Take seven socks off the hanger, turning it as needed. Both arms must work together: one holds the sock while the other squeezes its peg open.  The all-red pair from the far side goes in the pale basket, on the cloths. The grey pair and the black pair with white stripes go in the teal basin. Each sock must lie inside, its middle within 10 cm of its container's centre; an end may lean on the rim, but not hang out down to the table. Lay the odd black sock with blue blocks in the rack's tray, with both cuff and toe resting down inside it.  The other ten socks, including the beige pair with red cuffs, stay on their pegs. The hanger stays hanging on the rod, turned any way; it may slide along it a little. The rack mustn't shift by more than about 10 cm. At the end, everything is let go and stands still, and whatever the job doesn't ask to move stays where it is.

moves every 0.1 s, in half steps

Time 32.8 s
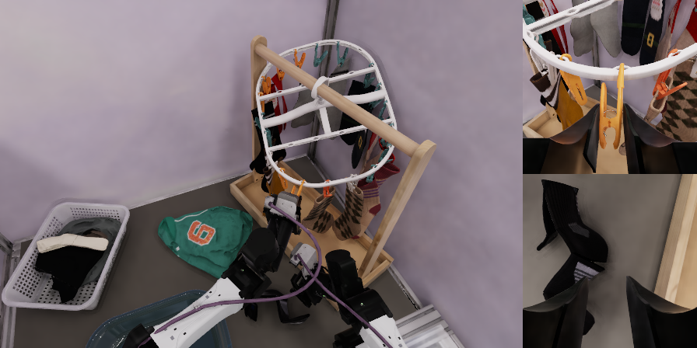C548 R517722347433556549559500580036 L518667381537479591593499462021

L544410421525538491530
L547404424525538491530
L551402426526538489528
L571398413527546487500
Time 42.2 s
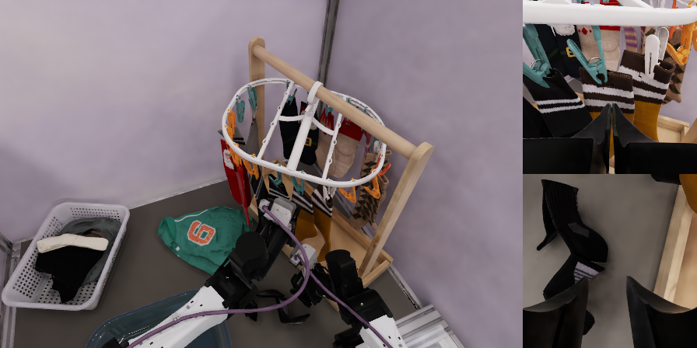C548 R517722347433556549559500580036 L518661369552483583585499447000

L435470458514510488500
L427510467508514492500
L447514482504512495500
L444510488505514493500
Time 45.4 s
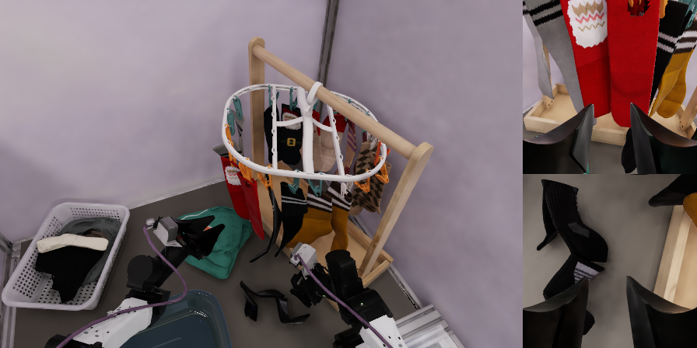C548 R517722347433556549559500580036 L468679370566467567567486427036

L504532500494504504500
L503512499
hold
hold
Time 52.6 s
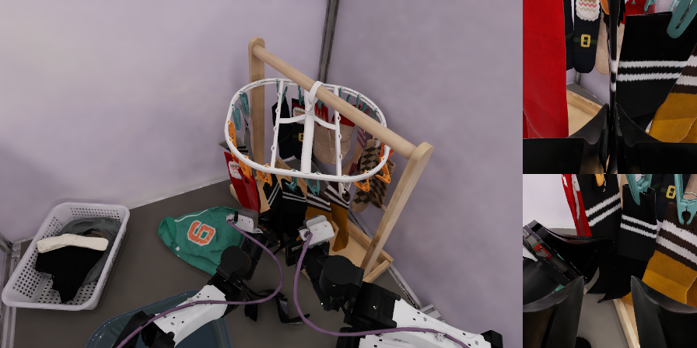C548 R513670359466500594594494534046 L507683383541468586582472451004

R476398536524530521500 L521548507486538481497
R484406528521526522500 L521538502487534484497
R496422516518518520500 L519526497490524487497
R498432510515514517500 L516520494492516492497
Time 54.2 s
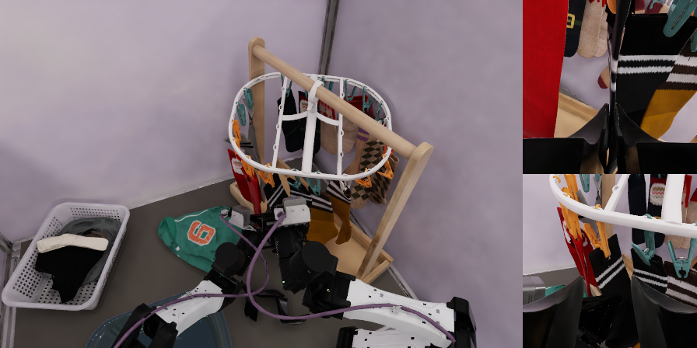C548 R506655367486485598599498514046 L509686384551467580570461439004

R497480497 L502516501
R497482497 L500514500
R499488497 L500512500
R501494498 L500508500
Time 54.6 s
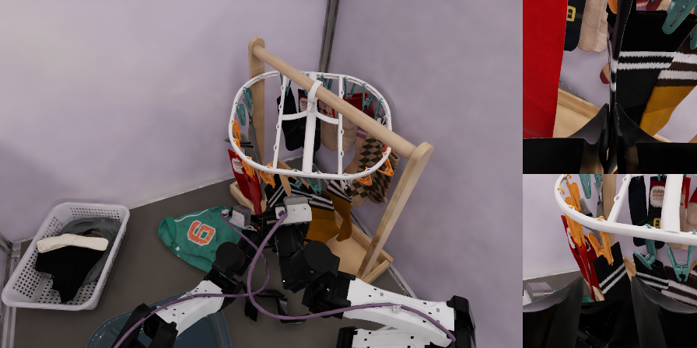C548 R505653367486483598599500514046 L509688384551469580570461440004

L500506500
hold
hold
hold
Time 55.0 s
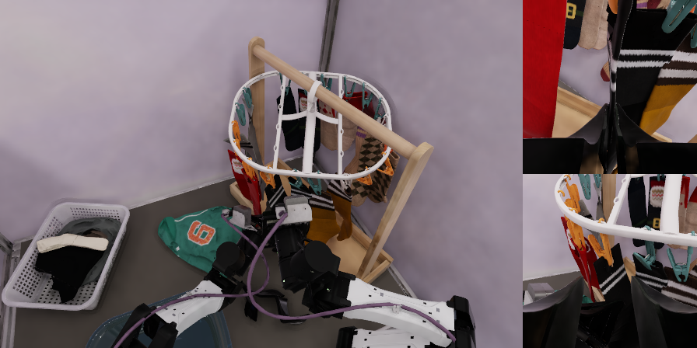C548 R505652367486483598599500514046 L509688384551470580570461440004

hold
hold
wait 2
R492510525500492500500
R484520548503486499500
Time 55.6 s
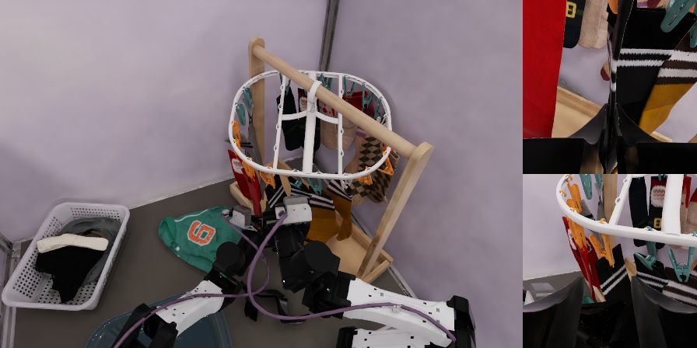C548 R505652368485483597599500515046 L509688384552470580570461440004

R476528568503478499500
R466536577502472501500
R451540571502466501500
R447540560502464501500
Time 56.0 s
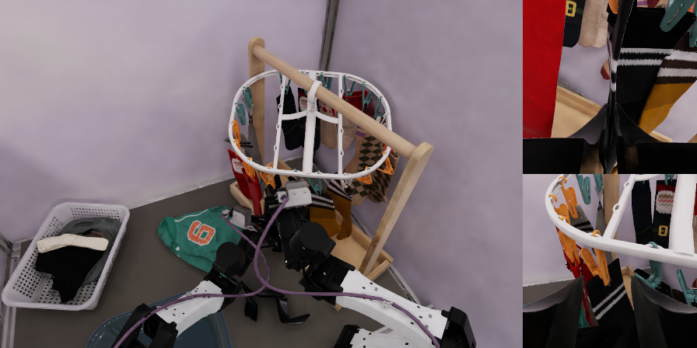C548 R505655380480480596598498520046 L509689384552470580570461440004

R453534541499470502500
R460524533500476504500
R469514528500482506500
R477508529501488507500
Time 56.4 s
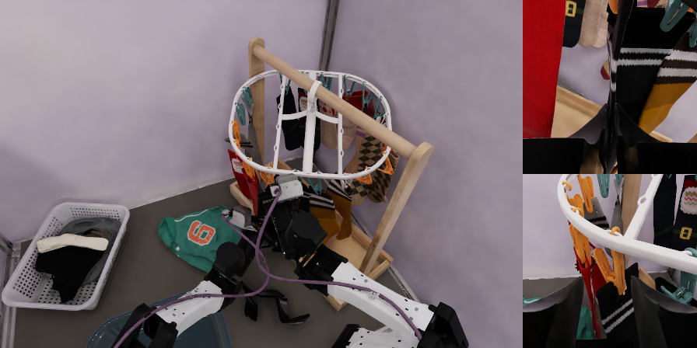C548 R499660386470483594596496529046 L509689384552470580570461440004

R486502522501492507500
R492490518502494510500
R493482517504496510500
R492480518504496510500
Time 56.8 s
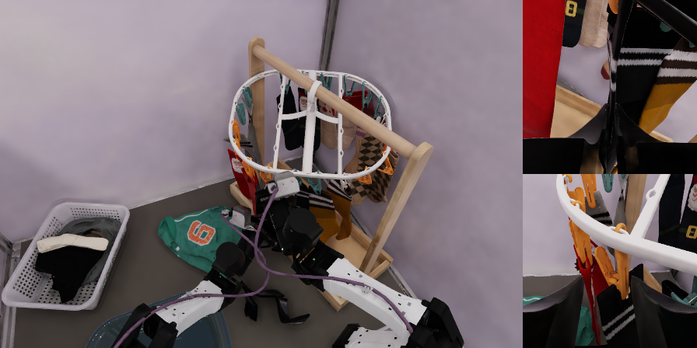C548 R498661389469484594595496531046 L509689385551470580570461441004

R493482521504496510500
R493482521504496510500
R494482519504496510500
R495480513504496510462
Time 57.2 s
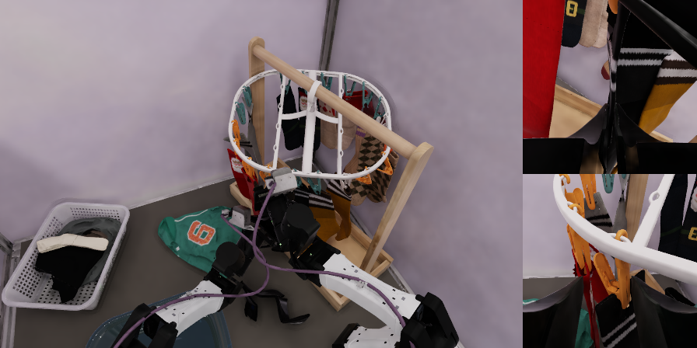C548 R497662392469484594595496530041 L509689385551470581570461441004

R498480506504498510462
R494480500504496510473 L503498497
R499482502504500510487 L505488493
R503486503502500510487 L501456492511502494497
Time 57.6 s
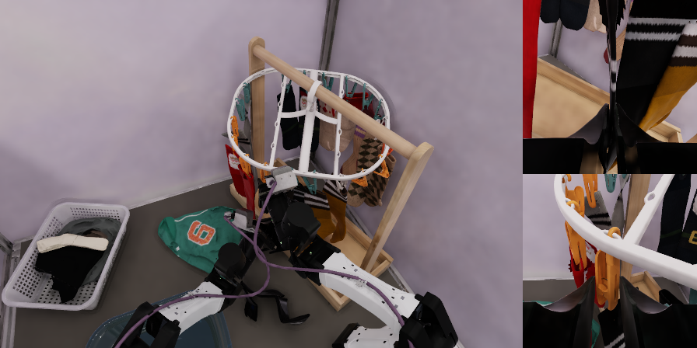C548 R497661392468483593595496532022 L509697386552477582572460443004

R503488503502500510487 L499438491515500491497
R505488504501500509490 L499438491515500491497
R501488503501500509490 L499440493515500491497
R502490501501500507490 L499444493513500490497
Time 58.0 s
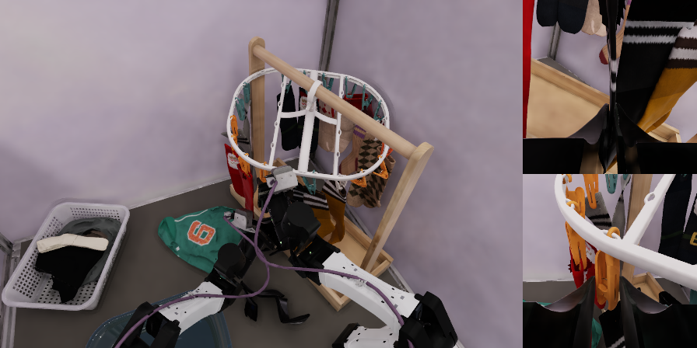C548 R496660392467482593594498533022 L509695385552475582572460442004

R502492501502500505490 L499448493512500492497
R504496502 L500456494509500495497
R504498502 L500464496506500496497
R506502502 L499470497
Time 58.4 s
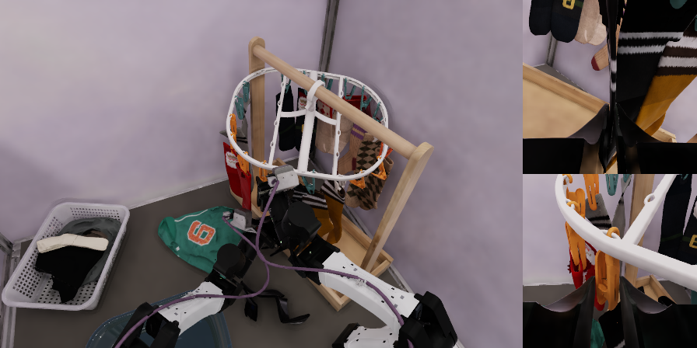C548 R496659391467480592594500534022 L509692385552471581570461441004

R506504502 L498478499
R506504502 L498490499
R506504502
R506504502 L499510502
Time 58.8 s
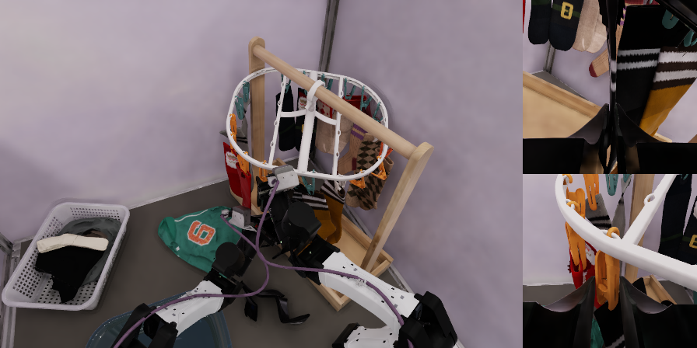C548 R496659391467480592594500534022 L509688384551469580570461440004

R506504502 L501510503
R506504502 L501510503
R506502502 L501510503
R504504502 L501510503
R504504502 L501510503
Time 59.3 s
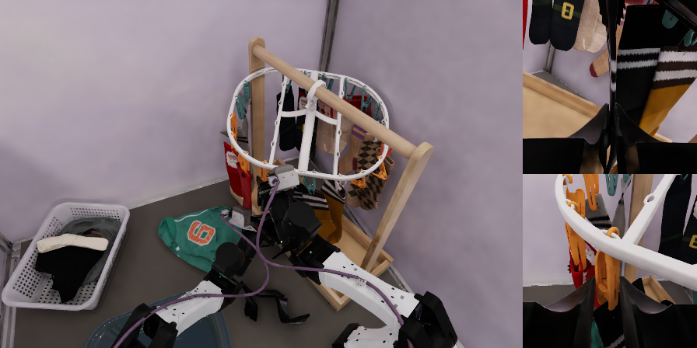C548 R496659392467480592594500534022 L509688384551469580570461440004

L501510503
R503504499 L501508503
R503504499 L501508503
R502504501 L499508502
R502504501 L501508503
R502504501 L499508502
R503504499 L499508502
R502504501 L495522491
R502504501 L488534482
R500504500 L471530460502492510497
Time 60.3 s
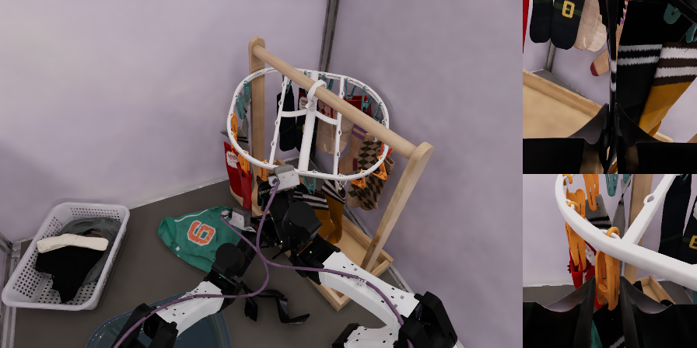C548 R496659392467480592594500534022 L508691384552471581570461441004

R500504500 L458520439505484519497
R499496491498502499506 L448482422513476527497
R496488483 L442436415523470527497
R496488483 L454432439525476519497
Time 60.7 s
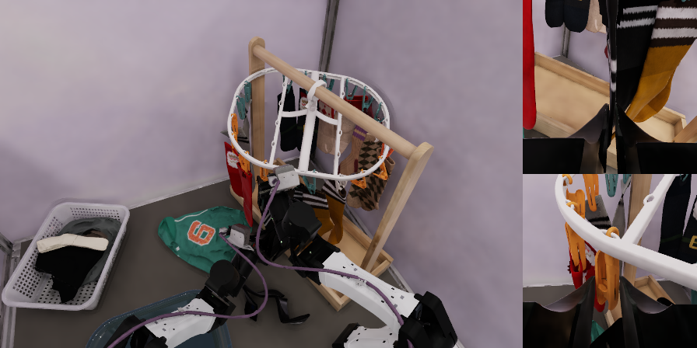C548 R496659392468480593595500533022 L503692372550477584579472445004

R498480478498502499514 L444448448520472519497
R495472472498500499506 L434476455512470522497
R494472474 L433488459509470521497
R486466470501494498506 L428472455508472516497
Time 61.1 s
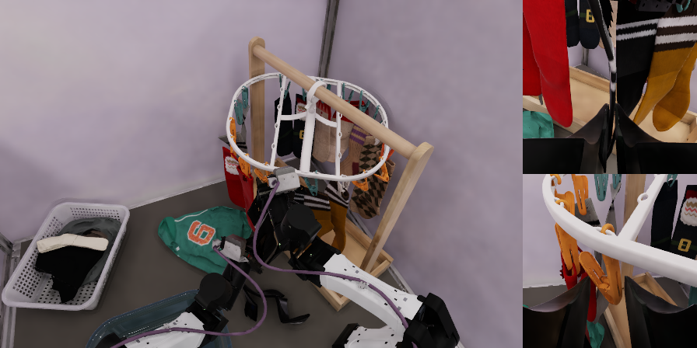C548 R497658390471481594596501530032 L497686365543475587586484452004

R486464470501494498507 L423470455507474514497
R486464470501494498506 L423486457504474512497
R483460467502492496513 L418490457500474511497
R478458465502490496512 L417494459497474512497
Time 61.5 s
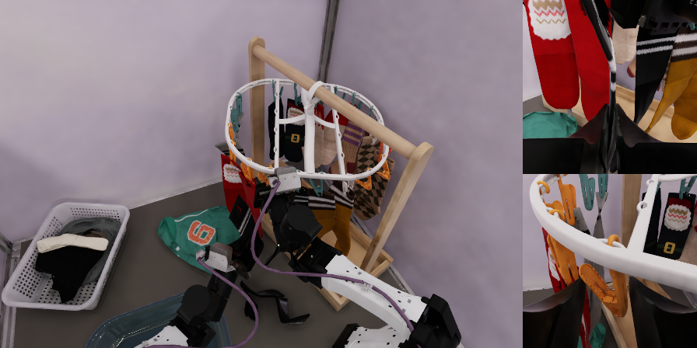C548 R498655388474480594596502527045 L486678358535472590591488461004

R477462467502490494508 L418500457495476511497
R479470457502488494500 L414504457494474510497
R481478447500488494500 L414508457493474512497
R482484440501488492500 L415518460490474513497
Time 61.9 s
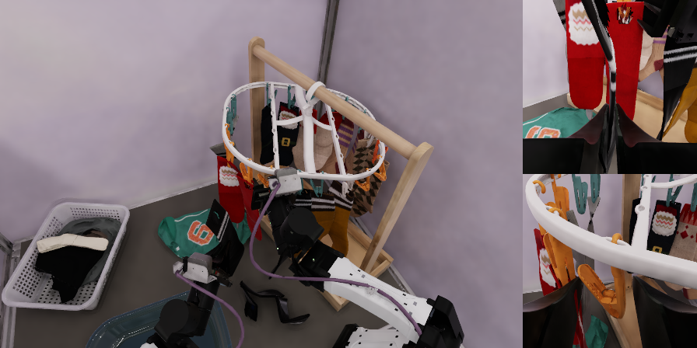C548 R498651383475479595596504526049 L474672351526471592595490471004

R483492437501488492500 L413524459490474513497
R482502438500488489500 L411528458490474513497
R483514443498488488500 L413536459490474513497
R481516442499488487500 L410540460489472515497
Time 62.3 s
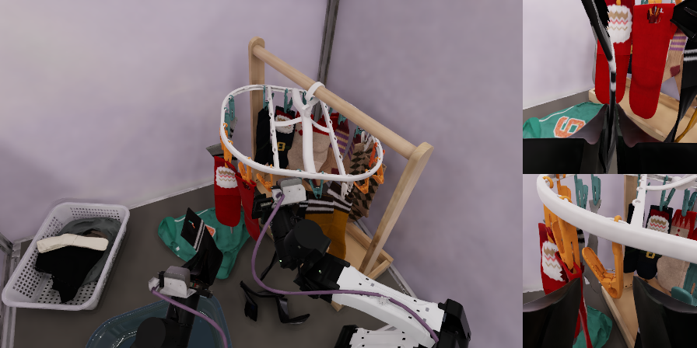C548 R498650376475478594596505527049 L462669343517471594598492480004

R483514443499490487500 L408542461489472515497
R481512442499490487500 L407546463488472514497
R483506458500490489500 L405546462488470514497
R483504473502490490500 L405548462488470514497
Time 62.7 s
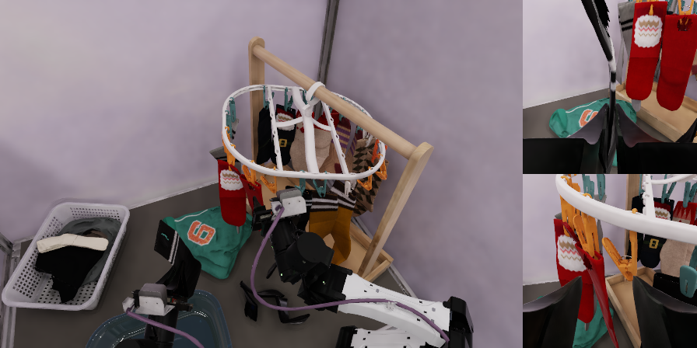C548 R498651369475480595596504527049 L450667335507471595599493491004

R483504484502490490500 L406552465487470516497
R478506486502488490500 L406554465486470518497
R476506486502486490500 L408554466484470517497
R474506485502484490500 L410554467484472517497
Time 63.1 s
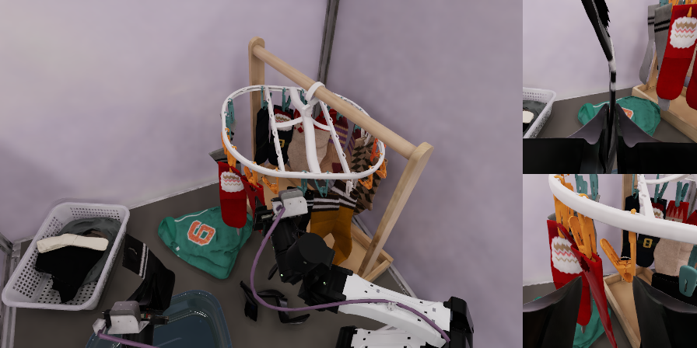C548 R499651369476480595597504525049 L436666327495470595600494503004

R474504485502486490500 L411556465484472517497
R479504489501488492500 L413558466482472518497
R485506494501492492500 L416560467482472518497
R492504499500494494500 L417560470479472519497
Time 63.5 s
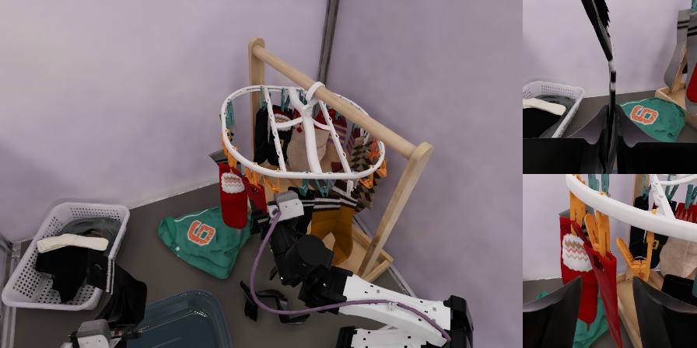C548 R496651367470480593595501531049 L422665319484468593599495516004

R496504500 L419564470479474519497
L426566475477476519497
L451566488478482517497
R506498502 L465564496476486516497
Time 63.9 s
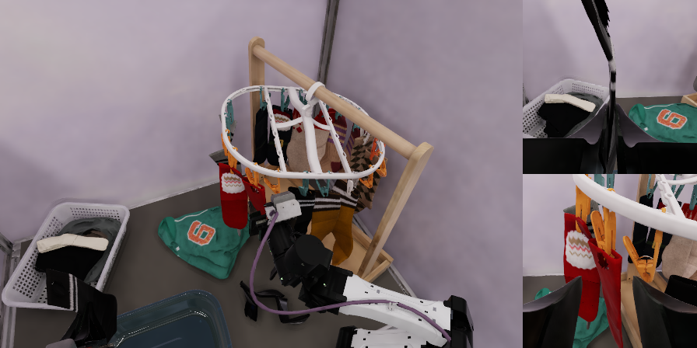C548 R495652367468480593595498533049 L409665311472467590596496528004

R506498502 L477566503475490518497
R506498502 L473562502476490516497
R504498502 L474554500481492514497
L482554506481494514497
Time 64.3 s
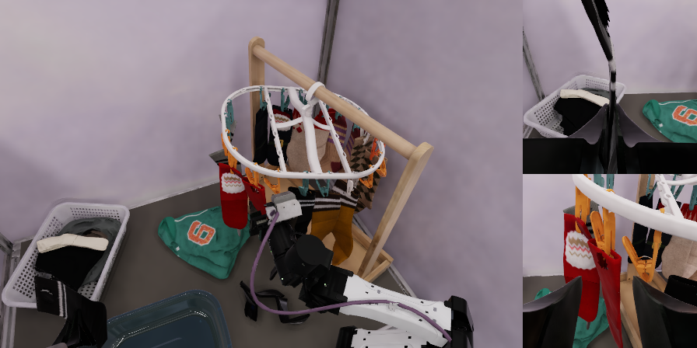C548 R495651367468480593595499533049 L404666308468469589594499534004

L492552510482498512497
L495552511483498510497
L495550513483498510497
L493548512484498508497
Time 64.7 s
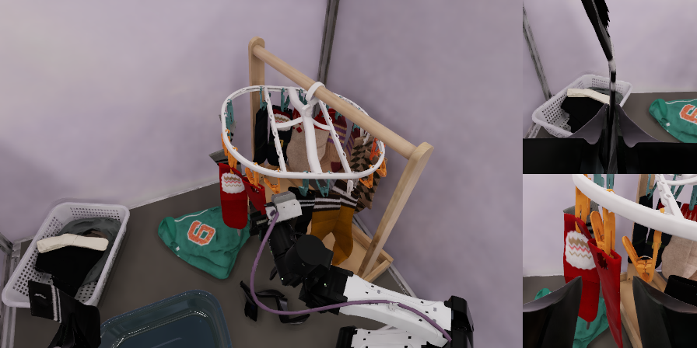C548 R495651367468480593595499533049 L401667307466469589593501536004

L493548512484498508497
L498546514484500506497
L504544517484502506497
L507544520485502505497
